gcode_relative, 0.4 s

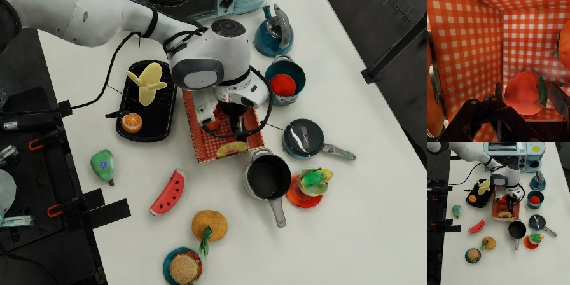R 680 -115 33, -5 -38 -92, 17 91 -38, 62. Camera 499 -375 963, 12 27 -95, 92 -39 0

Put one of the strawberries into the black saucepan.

G91 G1 X0.1 Y-0.3 Z0.2 A-0.3 B-0.1 C0.3 S1.2
